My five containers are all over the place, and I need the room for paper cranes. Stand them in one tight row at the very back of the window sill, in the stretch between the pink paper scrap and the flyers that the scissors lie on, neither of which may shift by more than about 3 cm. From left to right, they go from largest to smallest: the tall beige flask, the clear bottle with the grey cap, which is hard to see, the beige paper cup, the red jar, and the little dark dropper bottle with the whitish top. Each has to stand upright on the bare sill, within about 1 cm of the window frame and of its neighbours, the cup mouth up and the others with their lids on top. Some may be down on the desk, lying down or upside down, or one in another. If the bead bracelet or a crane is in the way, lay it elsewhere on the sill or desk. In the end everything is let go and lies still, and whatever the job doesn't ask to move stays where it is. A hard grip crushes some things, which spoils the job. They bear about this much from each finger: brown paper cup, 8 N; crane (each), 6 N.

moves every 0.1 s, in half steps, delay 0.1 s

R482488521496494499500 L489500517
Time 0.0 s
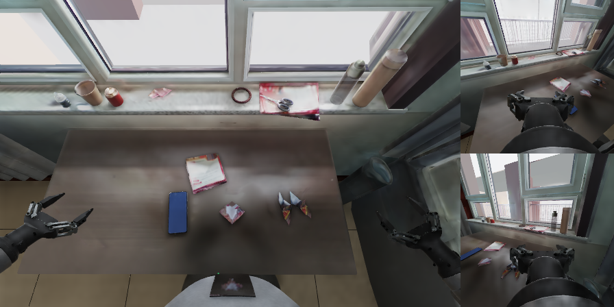C565 R611658288463526589592501538103e581675164 L392661289535559573591499458104e390629149

R464476541492490501500 L476502534
R451468552491486499500e577462502 L468502541501498497500e460464530
R467480533496492499500e558456483 L477502525e474452511
R468488529491490499500 L473508520
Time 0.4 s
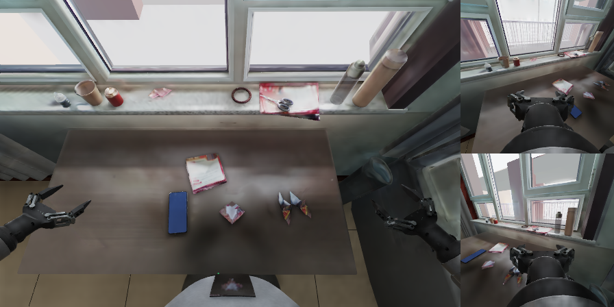C565 R605653296457530585590504544103e591671166 L388661296535558574591499458104e384626154

R461482540490488502500 L471504532500498500500
R453468551491486499500e582456528 L467502539501496497500
R469480532496492499500e559452504 L477502525e477466519
R469490531493492498500 L475502526e476458522
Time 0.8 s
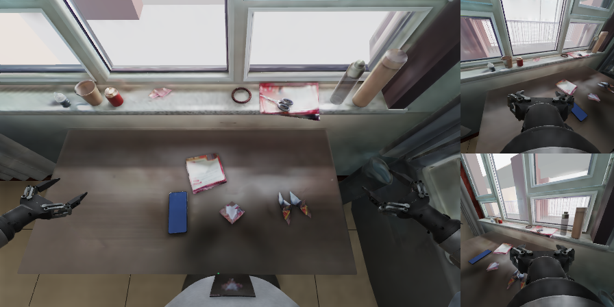C565 R598648304451535580586506550103e605662169 L384661302535556575591498459104e379622159

R462486541489490500500 L471506532
R453472551491488499500e594400525 L466502540502498499500
R472492529491492499500e563418509 L475502524
R470502528491494499500 L475504524499496498460e483478523
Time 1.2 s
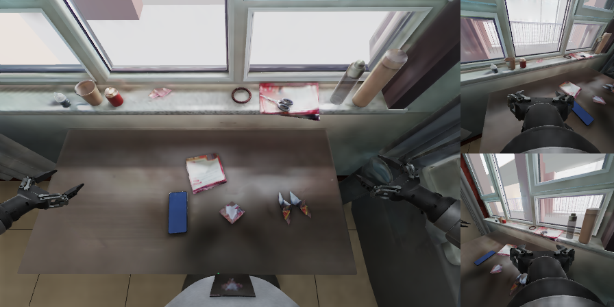C565 R590644312446539574583510555103e619649174 L379662308535556575591498459104e374617165

R463494543493496498500 L472502536499498498460e476474534
R449488553493492498500 L468504541500498500470
R467496531494494500500e541440532 L475502524502498499489
R471504532495498498500e532442531 L475504524
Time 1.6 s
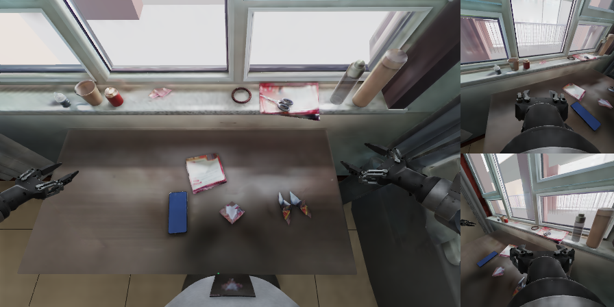C565 R582642321443543570581512558103e628638182 L374662315534556576592498460065e370615171

R463506543495500498500 L470502534501498497500
R447504549493496498500 L468500541
R466502529495496498500e525448540 L477502523e489486523
R469504532e523442539 L477502525500496500500e489486523
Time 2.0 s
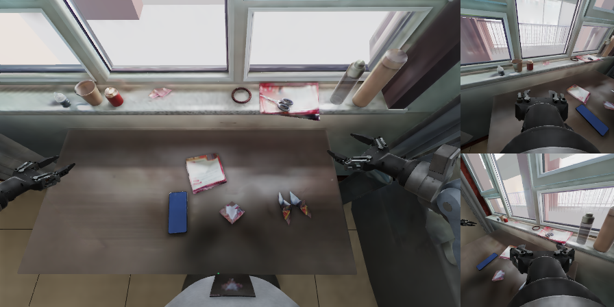C565 R574643329443546568580513558103e634627191 L370662321535555576592497460065e367614178

R461512544497502497500 L469504532500496500500
R449516548494500496500 L468502541501496497500
R466510529 L475504524
R470510530497502497500 L475502524
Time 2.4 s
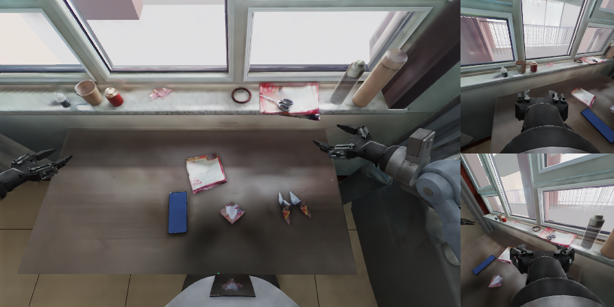C565 R566644337444549567581513557103e638615202 L365663328534554577593496462065e364612184

R463514543497504497500 L472500534502496499500
R447518547497502497500 L468502541
R470516530 L475504524
R470520528497502497500 L475502526502496499500
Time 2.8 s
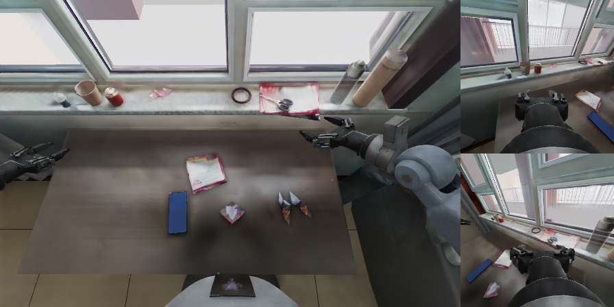C565 R559647345447550568582513555103e639606215 L361663334533554578593496464065e362612190

R463522543499506496500 L472502534504494499500
R449526546498504494500 L468502541504494499500
R472522527 L475502526
R472522527497502497500 L475502526502494499500
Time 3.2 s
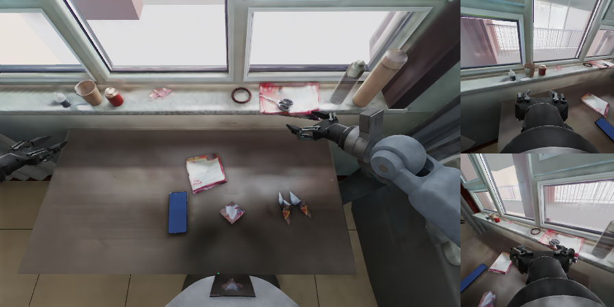C565 R551650353450552569584511553103e637597228 L356663341531552580594496466065e361611196

R464526541497506497500 L472502534502492499500
R451530546498506494500 L470502541503492501500
R472520529 L477502525
R470518528499504496500 L475504526502494499500
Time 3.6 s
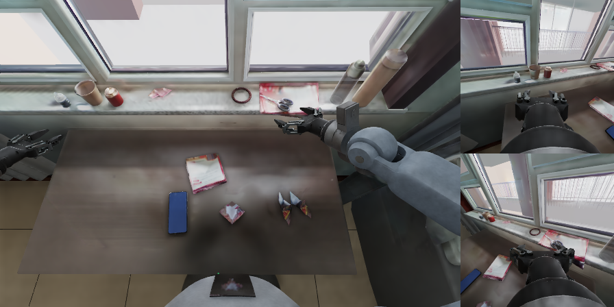C565 R543655361454555570587509549103e632591242 L352663348527551582595497470065e360611202

R463522543499508496500 L470504534504492499500
R447526547499504496500 L468504541504490501500
R470518530 L477506523502492499500
R475520530501506496500 L478506523502492499500
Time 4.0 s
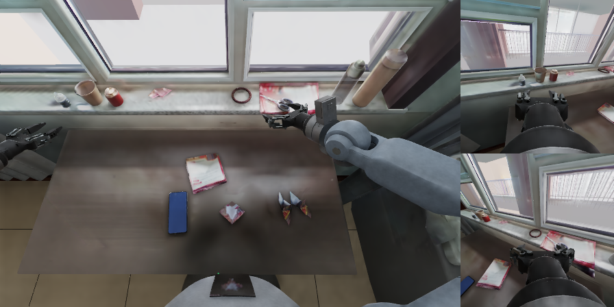C565 R536659368458556571588508546103e625588255 L348663355524548585597497475065e360610208

R464524543501508496500 L471508532504488501500
R446528545499504496500 L470508541504488501500
R473516531 L479508525503492501500
R474516533499506496500 L477506523503490501500
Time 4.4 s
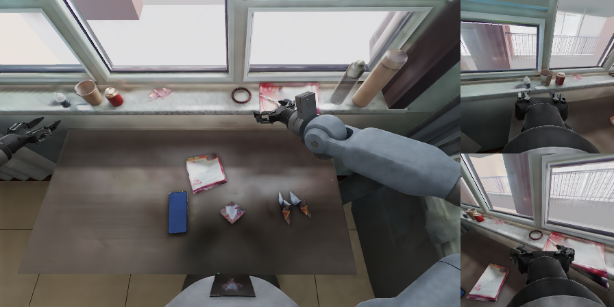C565 R528664376462557573590506543103e617587266 L343663362517545588598498481065e360610213

R463522543499508496500 L471508532504486501500
R448524544501506496500e447516560 L476508539504486501500
R474518533e467516538 L483508523503490501500
R477514525499504498500 L483506517503492501500
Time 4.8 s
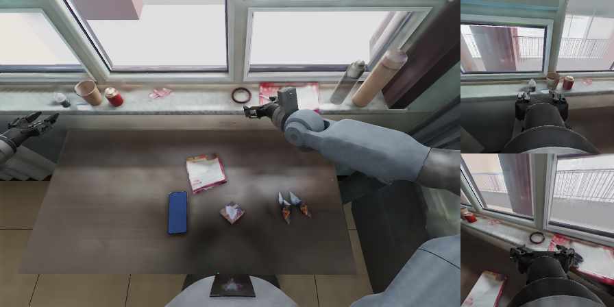C565 R521668383467559574592503538103e609588275 L339664368510542590599499490065e360609217

R478512527 L482506519503492501500
R475512524500502500500 L486508520503492501500
R484512521499504498500 L486506514502494499500
R487508517 L486506509500494500500
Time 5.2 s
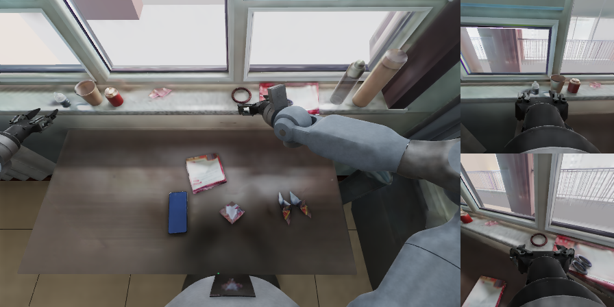C565 R517671388470559575593502536103e604590280 L336664372505540591600499495065e360609220

R486504514 L488504509
R493506511500502500500 L494504506502496499500
R492504507 L491504505
R492504507 L492506503
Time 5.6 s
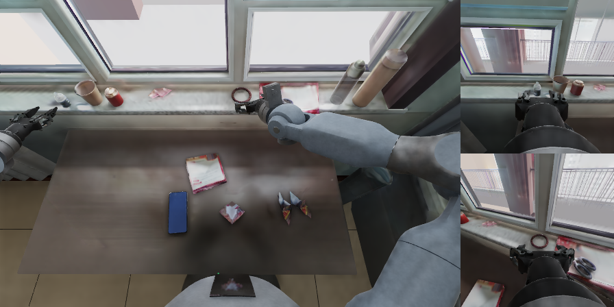C565 R515672390471560575594501535103e600590282 L335664374503539592600499498065e360609222

R493502509500502500500 L494504506501498502500
R492504507 L493504505
R491502505 L495506504500498500500
R497502503 L494504500
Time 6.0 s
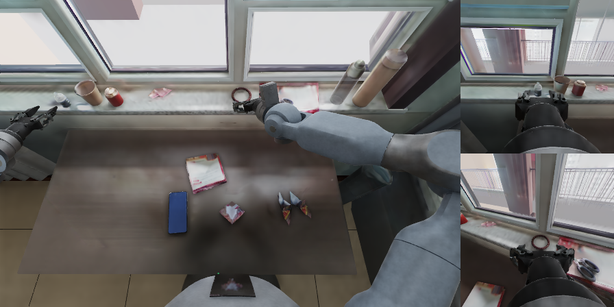C565 R513672391472560575594501535103e599591284 L334665375502538592600500498065e360609223

L496504499
L497504499
L497504499
L497504499
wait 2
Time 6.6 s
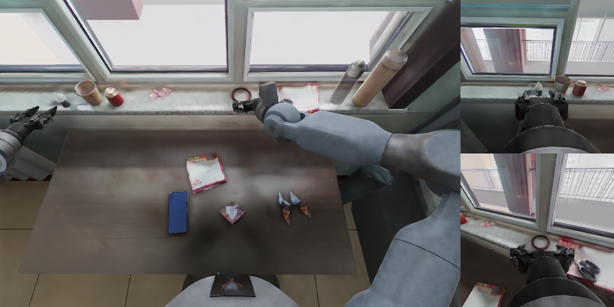C565 R513672392472560575594501534103e598591285 L334665375501539592600500499065e360609223

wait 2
R496516518
R491530535
R498524529
R501518525499502498495
R497518527499502498495
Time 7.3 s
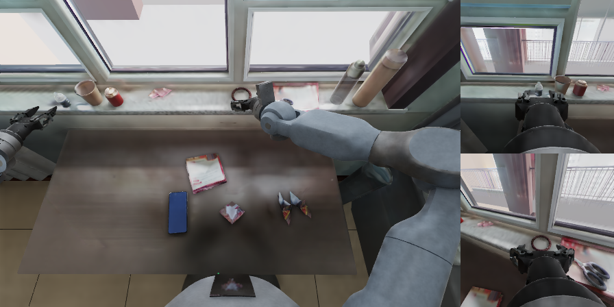C565 R512676397472560575594501534103e594594287 L334665375501539592600500499065e360609223

R493520522500500500494
R498512513500500500494
R500510513
R496510512
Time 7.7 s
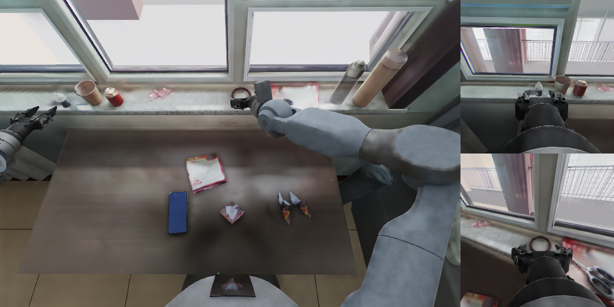C565 R511679401472560575594502534095e591596289 L334665375501539592600500499065e360609223

R498510511
R497506510
R499506509
R498508507
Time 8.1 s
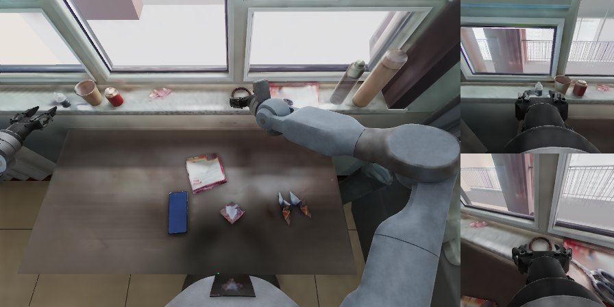C565 R510681403472560575594502534095e589597290 L334665375501539592600500499065e360609223

R499508509
R498506507
R499504503500500500495
R500502500500500500495
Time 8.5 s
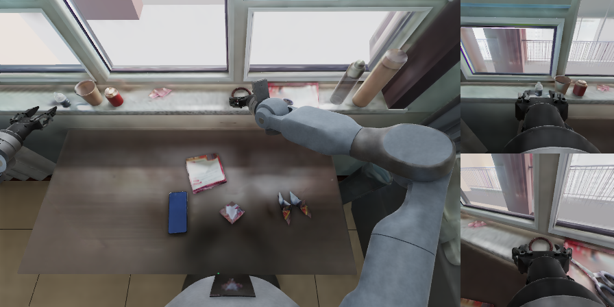C565 R510682404472560575594502534094e588598291 L334665375501539592600500499065e360609223

R500500500500500500494
R500498500502500499494
R500500500502500499494
R499502498499498498494
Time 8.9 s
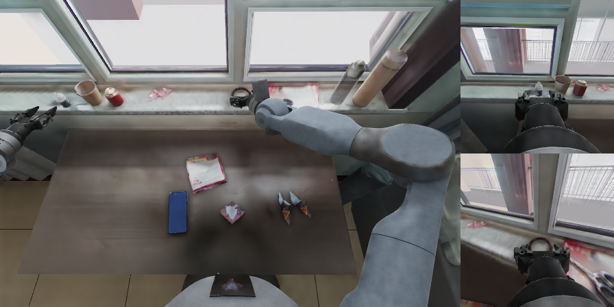C565 R510682404472559576594501533086e588598291 L334665375501539592600500499065e360609223

R500502500499498498494
R501498502500500500494
R503498501500500500494
R503498501500500500495
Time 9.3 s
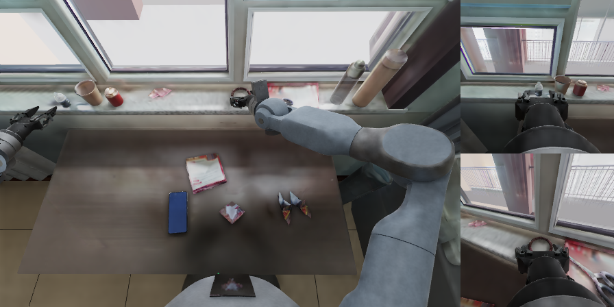C565 R509682404472560575594501534083e588598291 L334665375501539592600500499065e360609223

R500500500500500500495
R500500500500500500507
hold
hold
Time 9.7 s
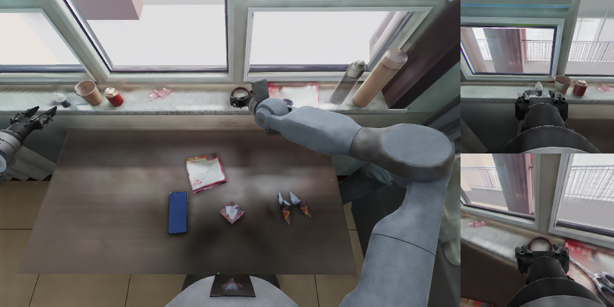C565 R509682404472560575594501534083e589597291 L334665375501539592600500499065e360609223

hold
R499472485
R498442471
R494454449
R490484431501500502500
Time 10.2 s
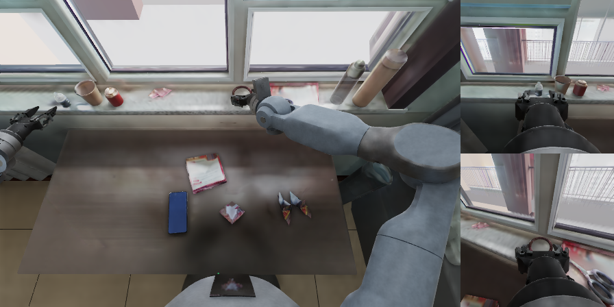C565 R510674399473559576594501533083e592594289 L334665375501539592600500499065e360609223

R489510417
R492508441
R493504445498500501500
R498502435
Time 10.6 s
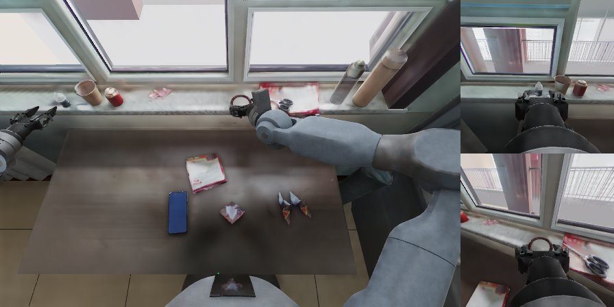C565 R510675387473559576595501532083e597592285 L334665375501539592600500499065e360609223

R492506420500500500500
R494506443
R497512444498500501500
R503512439
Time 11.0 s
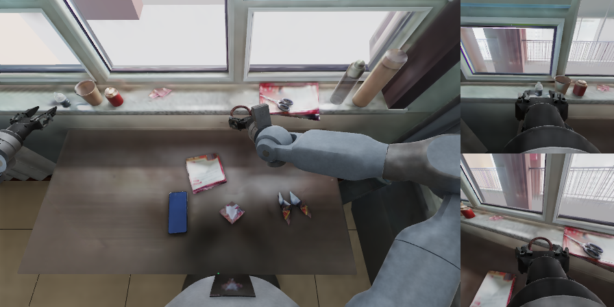C565 R509676375474559576595501531083e601592283 L334665375501539592600500499065e360609223

R502520425499500498500
R499516445e516516492
R506528453498500501500e518524491
R520540455
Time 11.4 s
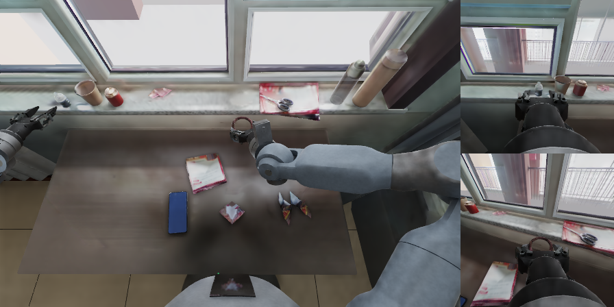C565 R511680364475559577595501530083e604594281 L334665375501539592600500499065e360609223

R525552446498504501500
R515538460
R517544477
R530552489
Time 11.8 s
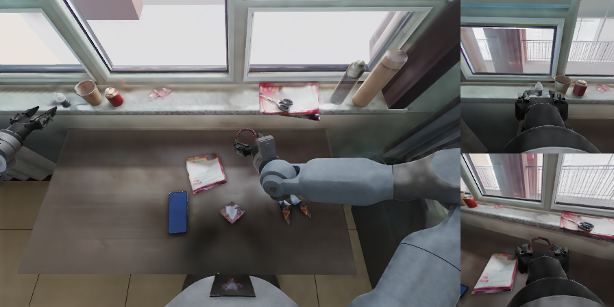C565 R514687357476559577596501529083e607598279 L334665375501539592600500499065e360609223

R545570488497504499500
R529546492
R527546499
R534554505
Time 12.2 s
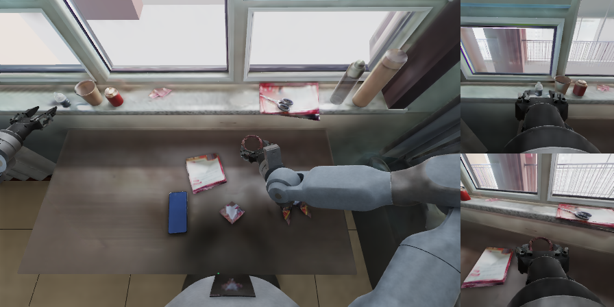C565 R520698355476559577596501528083e609603278 L334665375501539592600500499065e360609223

R546570504499504498500
R533546503
R527546503
R527548505
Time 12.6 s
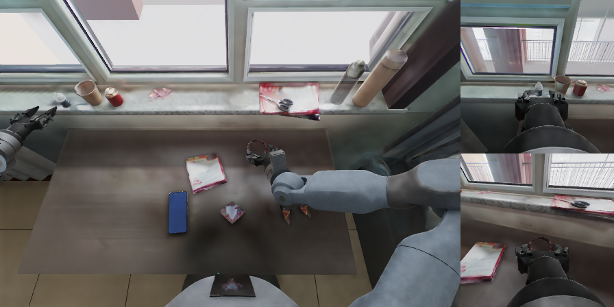C565 R526708356477559577596501527083e610608278 L334665375501539592600500499065e360609223

R535556502498504501500
R527544503
R516524503
R509522501
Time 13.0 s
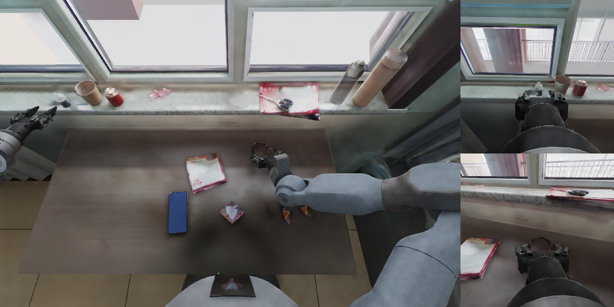C565 R532717357478560577597502526083e610612277 L334665375501539592600500499065e360609223

R503522501
R501526497
R499520498e484500514
R502516499e484496514
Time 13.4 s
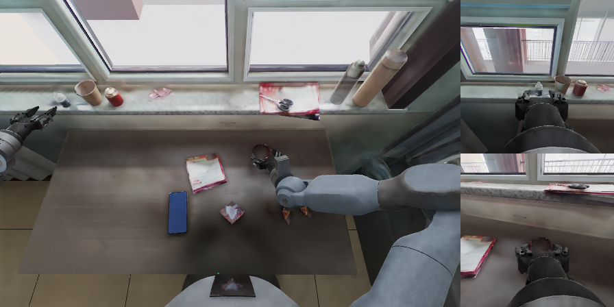C565 R532721357479560577597502525083e609613278 L334665375501539592600500499065e360609223

R501512502
R501510502
R499512498
R501514497
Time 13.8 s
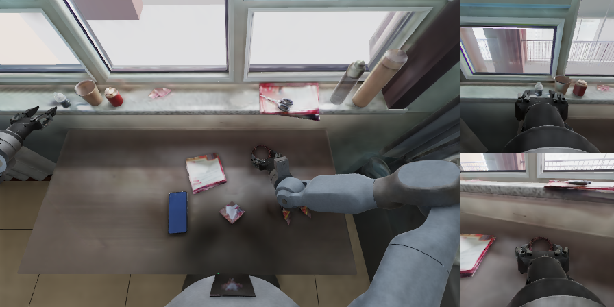C565 R533723357479560577597502525083e607613280 L334665375501539592600500499065e360609223

R499512498e485494512
R499506498e485492512
hold
hold
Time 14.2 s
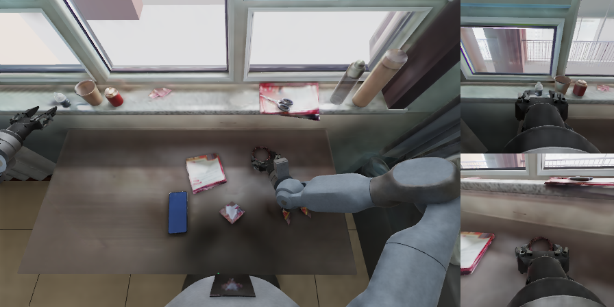C565 R533724357478560577597501526083e605613281 L334665375501539592600500499065e360609223

hold
hold
R500500500500500500518
R500500500500500500518
R498500501500500500513
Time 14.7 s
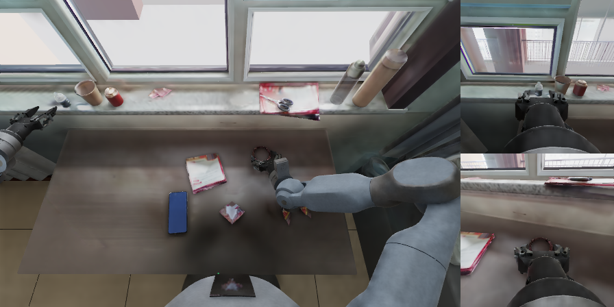C565 R533724357479560577597502526097e605613281 L334665375501539592600500499065e360609223

hold
hold
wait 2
R505486483
R509474467
